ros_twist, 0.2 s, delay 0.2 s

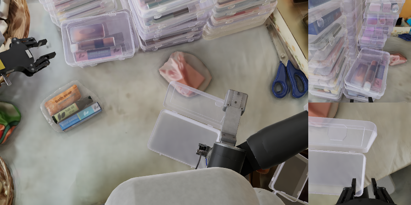R 169 -120 61, 14 -8 -99, -47 -88 0, 31. L 460 227 133, 33 -79 -52, -92 -39 0, 31. Camera 108 35 1142, 18 -3 -98, -17 -99 0

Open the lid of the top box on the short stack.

right_twist: {linear: {x: -0.001, y: 0.007, z: -0.003}, angular: {x: -0.01, y: -0.05, z: -0.06}}
right_gripper: {position: 0.030}
left_twist: {linear: {x: 0.024, y: -0.006, z: 0.002}, angular: {x: -0.09, y: -0.04, z: 0.02}}
left_gripper: {position: 0.030}
